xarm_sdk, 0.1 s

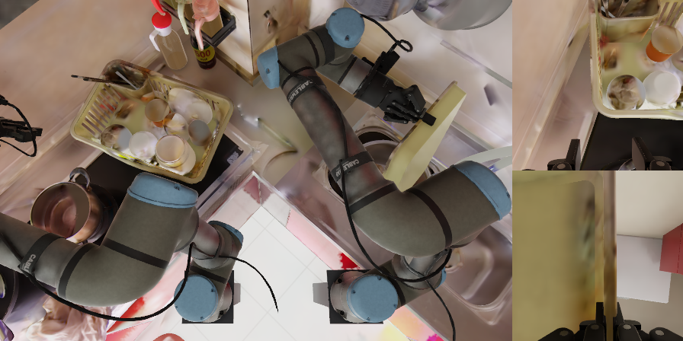R 392 -334 450, -53 -84 -13, 2 -16 99, 8. L 425 658 375, 39 -16 -91, -38 -93 0, 49. Camera 32 32 1218, 30 4 -95, 0 -100 -4
right.set_servo_cartesian([391.7, -334.0, 450.3, 97.5, 5.9, -31.4])
right.set_gripper_position(75)
left.set_servo_cartesian([425.3, 657.5, 375.3, -179.9, -24.7, -22.1])
left.set_gripper_position(471)

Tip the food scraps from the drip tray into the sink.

right.set_servo_cartesian([398.7, -325.4, 446.9, 95.6, 6.2, -31.6])
right.set_gripper_position(3)
left.set_servo_cartesian([425.3, 657.5, 375.1, -179.9, -24.6, -22.1])
